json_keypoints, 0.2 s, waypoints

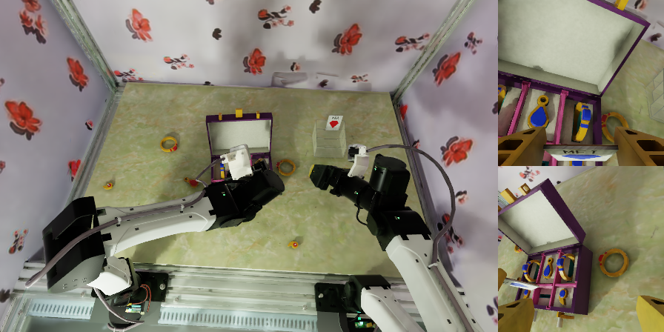R 296 -202 185, 70 53 -49, 23 -81 -54, 68. L 308 -8 162, 86 -5 -50, 16 -92 37, 47. Camera -21 -15 784, 47 2 -88, 6 -100 1
{"right": {"points": [212.3, -264.8, 243.6, 285.8, -166.3, 208.9, 306.1, -237.0, 161.5]}, "left": {"points": [204.2, -2.0, 222.3, 313.4, -38.3, 174.4, 302.5, 23.0, 150.0]}}

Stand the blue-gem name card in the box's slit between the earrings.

{"right": {"points": [193.1, -290.0, 237.0, 238.0, -192.3, 168.1, 283.0, -265.2, 149.8]}, "left": {"points": [191.9, 3.2, 206.7, 301.0, -16.9, 151.5, 292.9, 44.2, 147.7]}}
